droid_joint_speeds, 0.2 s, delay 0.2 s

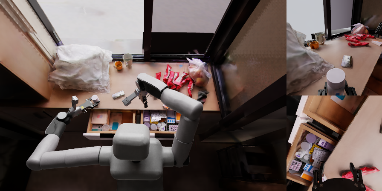R joints 144 6 -138 -90 68 15 67, 380 -21 300, 0 0 -100, 87 50 0, 70. L joints -84 97 114 -95 -77 -19 -42, 430 350 214, 68 -68 -26, -71 -71 1, 45. Camera -86 -36 1298, 46 1 -89, 2 -100 0

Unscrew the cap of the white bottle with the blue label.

[0.00, 0.00, 0.00, 0.00, 0.00, 0.00, 0.00, 0.00, -0.01, -0.06, -0.03, -0.16, 0.13, 0.03, -0.10, 1.00]
